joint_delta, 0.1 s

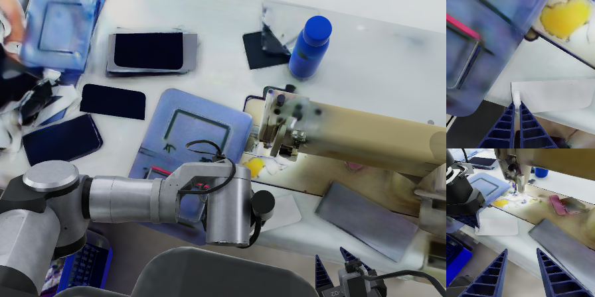R joints 44 -55 19 -136 0 11 -67, 208 -199 111, 71 41 -56, 50 -87 0, 45. L joints -47 19 -66 -97 41 87 -18, 237 -28 14, 4 -7 -100, 47 -88 8, 9. Camera 139 -15 1134, 21 5 -98, 21 -98 0

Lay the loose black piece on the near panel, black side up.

R500500500500500500500499 L500500500496500502498491
